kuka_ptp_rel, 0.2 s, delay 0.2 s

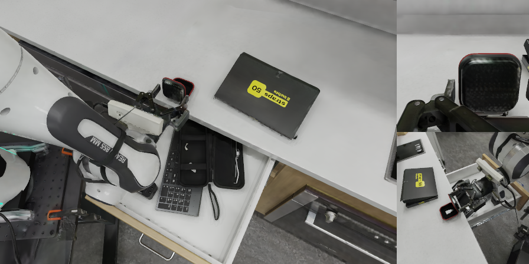R joints -5 23 0 -144 112 100 13, 507 184 52, 48 87 -9, 88 -48 -1, 81. Camera 557 -244 658, 2 44 -90, 100 -6 -1

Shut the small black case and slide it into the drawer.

GRIP(81.6)
